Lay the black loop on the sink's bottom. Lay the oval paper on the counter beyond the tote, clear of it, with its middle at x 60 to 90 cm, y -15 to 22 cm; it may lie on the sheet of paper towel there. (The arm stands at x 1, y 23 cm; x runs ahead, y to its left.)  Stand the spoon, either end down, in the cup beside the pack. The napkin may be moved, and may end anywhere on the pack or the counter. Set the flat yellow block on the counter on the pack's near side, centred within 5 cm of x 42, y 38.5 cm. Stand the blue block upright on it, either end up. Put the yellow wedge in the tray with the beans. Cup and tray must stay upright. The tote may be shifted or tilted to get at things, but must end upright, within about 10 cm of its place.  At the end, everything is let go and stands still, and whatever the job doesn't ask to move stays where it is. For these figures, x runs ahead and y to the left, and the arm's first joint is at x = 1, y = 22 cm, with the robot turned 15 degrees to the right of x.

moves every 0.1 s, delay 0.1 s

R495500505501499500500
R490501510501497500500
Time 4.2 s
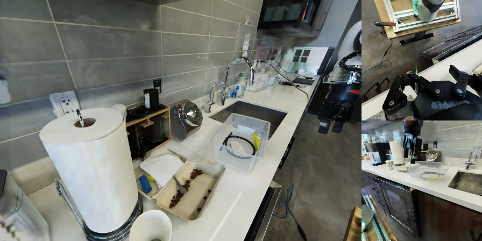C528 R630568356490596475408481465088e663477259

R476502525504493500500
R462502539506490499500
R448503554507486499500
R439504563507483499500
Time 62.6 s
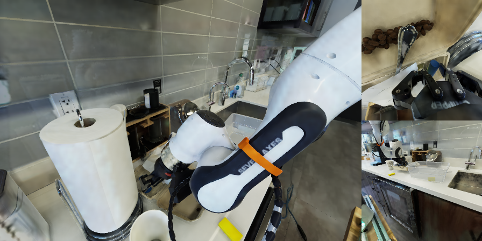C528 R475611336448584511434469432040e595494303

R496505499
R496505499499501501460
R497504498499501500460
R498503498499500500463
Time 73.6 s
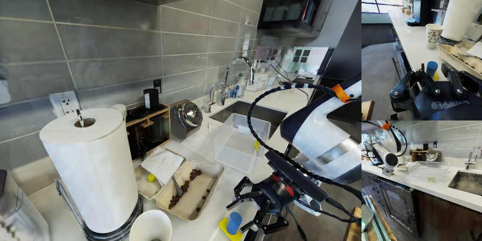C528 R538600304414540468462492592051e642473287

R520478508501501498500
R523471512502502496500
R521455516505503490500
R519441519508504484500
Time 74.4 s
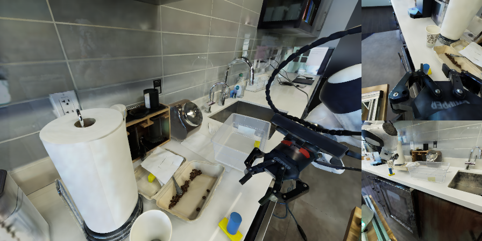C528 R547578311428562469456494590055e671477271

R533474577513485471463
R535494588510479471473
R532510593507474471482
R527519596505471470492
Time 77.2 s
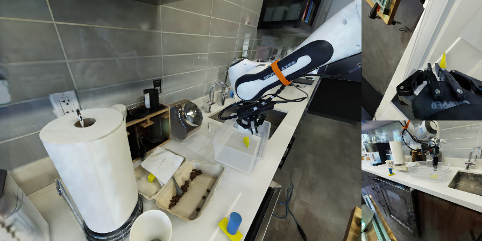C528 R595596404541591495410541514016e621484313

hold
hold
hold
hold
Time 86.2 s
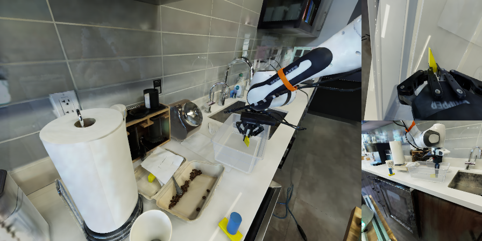C528 R589610409499600501406499535013e627483314

R501417500
R501410500
R495424493499503498490
R488441486498504497490
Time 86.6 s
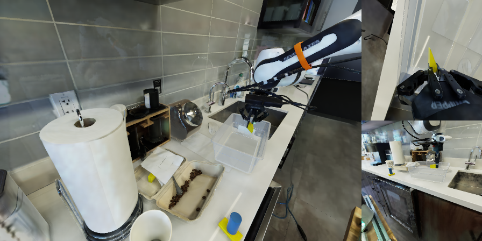C528 R589588409498600501406498534013e632478306

R469466471497505495490
R453484459496506494490
R439495447496507492490
R433500440496507491490
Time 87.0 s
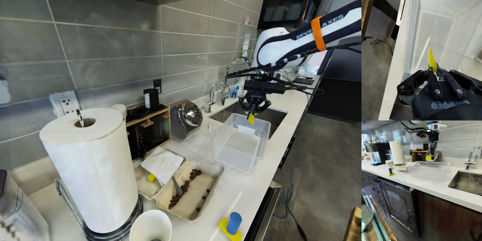C528 R581575400501600499407501538013e635476299

R432500437496508491490
R433499436496508491490
R435498438495509491490
R434497440495509491490
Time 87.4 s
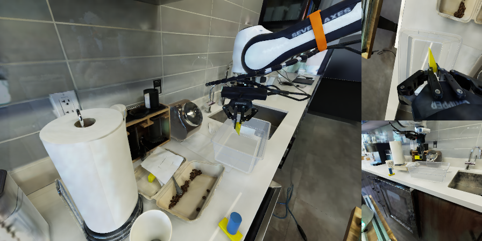C528 R560576379508600495410510543013e631476297

R432499443496509491490
R428502443495509491490
R433515449495508492490
R439527454495508493490
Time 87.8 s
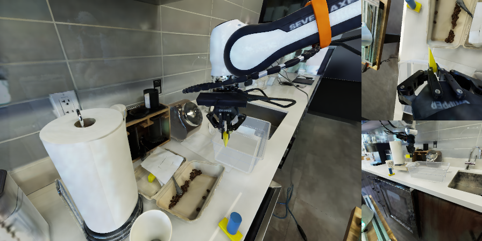C528 R542575359515599492414517548013e625477296

R453548465495507495490
R465563473495506496490
R474567483496504498490
R479565488497504500490
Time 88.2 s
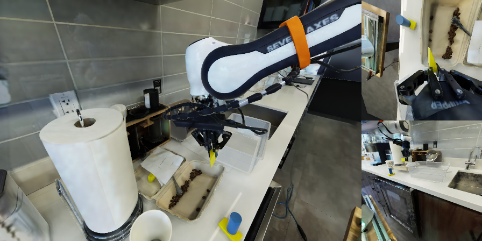C528 R531587347521597489417523551013e616481299

R485552491497504501490
R488538493498503502490
R489528494498503502490
R490523494498503502490
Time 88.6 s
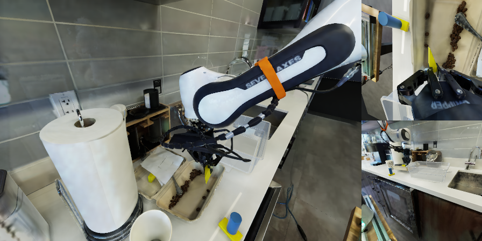C528 R529602346522597488418525551013e609485302

R490517494498503502490
R491513495499503502490
R491509495499503502529
R491507495499503502529
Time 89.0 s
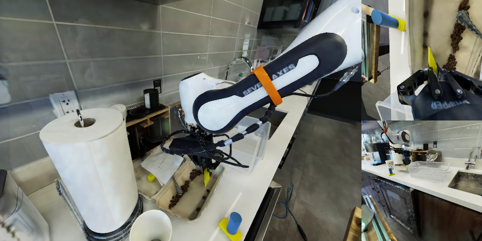C528 R528605346521597488418525551013e608485303

R491506495499503501529
R491506495498503501520
R493506496499503501511
R494505498
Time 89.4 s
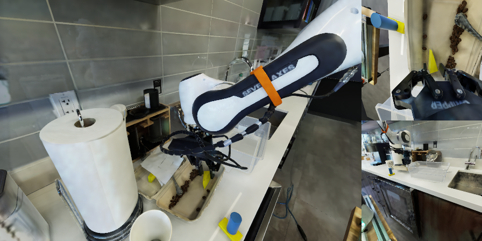C528 R527605344520597487418524552042e608486303

R497503501
R498501501
R499499502
R499498502
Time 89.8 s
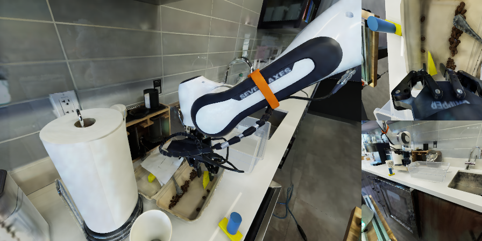C528 R527607344520597486419524553043e607486303

R498498501
R499499501
R499499500
hold
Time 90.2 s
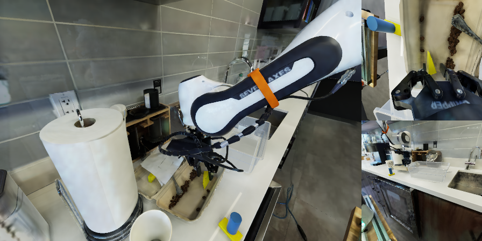C528 R526606344519597487419524553043e607486303

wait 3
R499490501
R498479502
R495470500501495500500
R493464496502491501500
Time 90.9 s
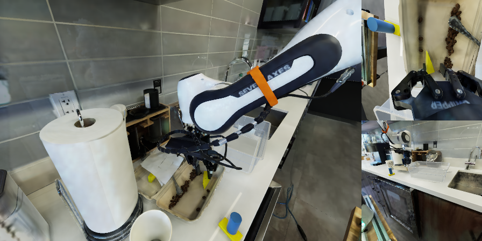C528 R525605345519597487419523553043e607486303

R488466487506479503500
R485470480510468505500
R483477475514460506500
R480484473516456508500
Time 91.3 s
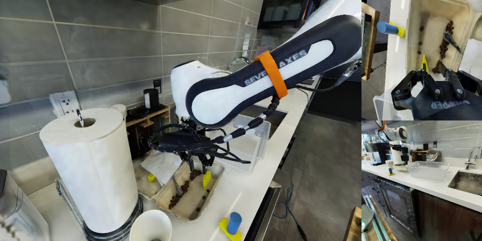C528 R518596341516599495409517539043e608484299

R480493471517455509500
R481499471517454509500
R484503473516457508500
R487505475514460508500
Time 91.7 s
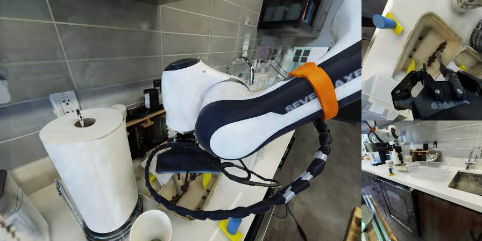C528 R507594332504599514400505499043e610482294

R493503482511469506500
R498501488509476504500
R503497495507484503500
R506495498505489502500
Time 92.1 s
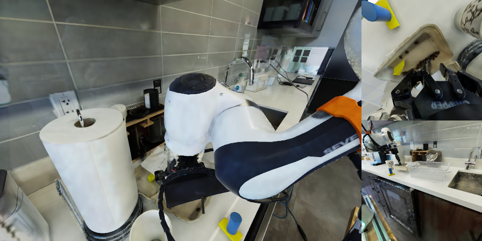C528 R502597325493597522404500472043e611481291

R508494500504492501500
R509494500503494501500
R509494500503494501500
R509495500503495500500
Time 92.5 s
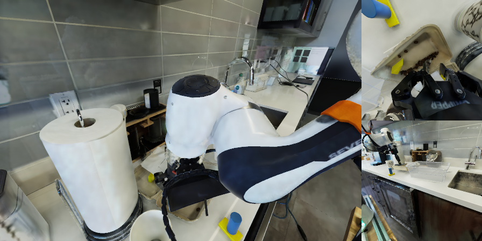C528 R501597325492597523405499469043e611481291

R509496500503496500500
R507497500502497500500
R504498500
R502500501
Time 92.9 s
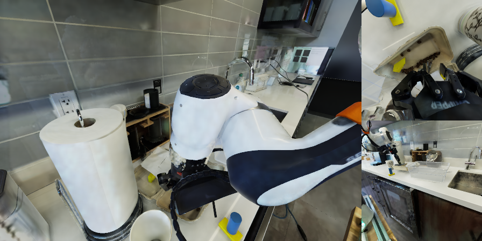C528 R503596325490596526406500465043e613480290

R499501502
R498501502
R497501501
R497501500
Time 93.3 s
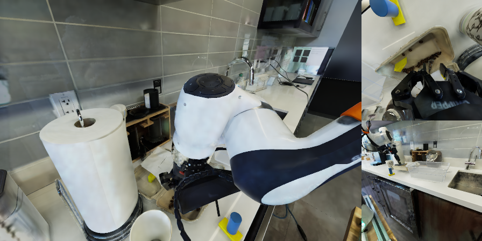C528 R504595325490596526407500464043e614479290

R497501500
R497501500
R497501500
R497501500
R497501500
R497501501
R497501501
R497501501
R498501500
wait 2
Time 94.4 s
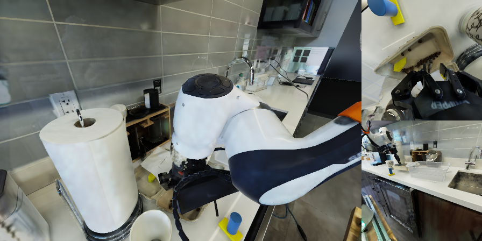C528 R503596325490596526407500464043e614480290

hold
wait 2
R501507501500501500493
R501513502500502500493
R501521504500503500495
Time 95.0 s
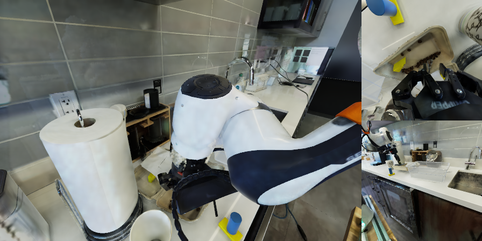C528 R503596325490596525407500464038e613480291

R500526506500503501500
R499524507500503501500
R499521507
R499516507
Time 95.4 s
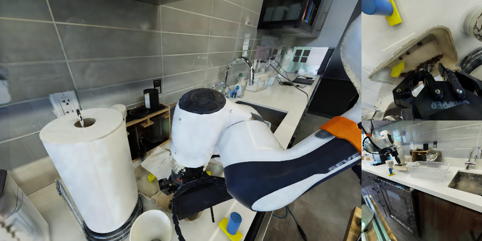C528 R503603326491596525406501465036e610482292

R499512506
R499506505
R499503504
R499501504
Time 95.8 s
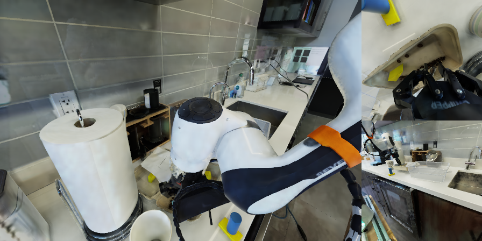C528 R503607327492597525406501466036e608483293

R499500504
R499500504
R500500503
hold
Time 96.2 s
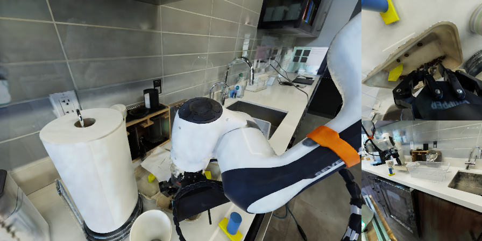C528 R503606327491596525406500466036e608483293

hold
R500501499500500500464
R500500499500500500464
R500500499500500500467
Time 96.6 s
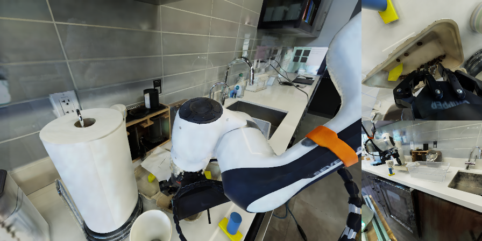C528 R503607328491596525406500467029e608483293

R500500499500500500477
R500500499500500500481
R500500499500500500481
R500500499500500500481
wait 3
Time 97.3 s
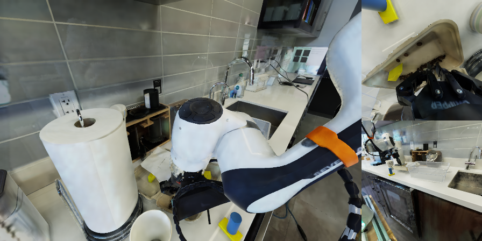C528 R503607328491596525406500467019e608483293

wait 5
R501492500
R501484500
R503475493498500499490
R506467487496500498490
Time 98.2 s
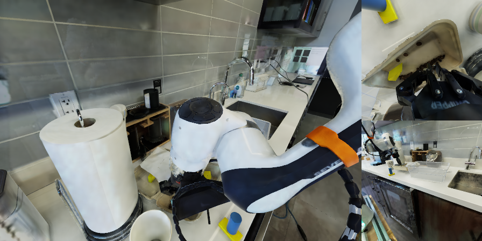C528 R502606328490596526406499467019e608483293

R513463472491500496490
R518461459486499494490
R521460451483498493490
R523460448482497492490
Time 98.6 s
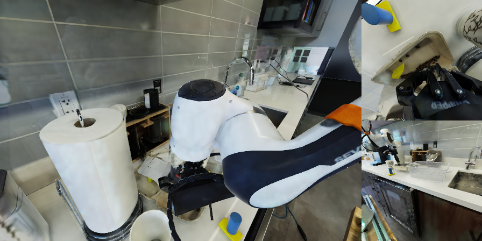C528 R504598321492598518405498469019e612480291

R520455451479497493490
R517450454477497494490
R509434460471497497490
R503420465467497498490
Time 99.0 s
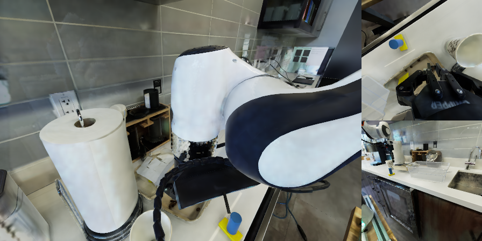C528 R508586308498600499405498470019e618478287

R497409468462496500490
R492404469460496501490
R488414465458496502490
R484425461457496503490
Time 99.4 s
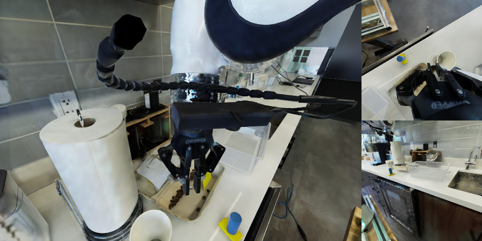C528 R508562299499594466404489474019e621477288

R481448459459495503490
R480465460461495503490
R483478468469495502490
R486483475475495502490
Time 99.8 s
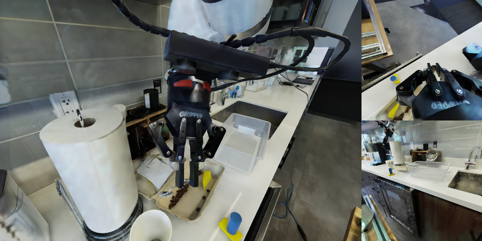C528 R504547288498575434404480480019e617479293

R491484484483496503490
R495483489489496503490
R499482492492496503490
R500482493494496503490
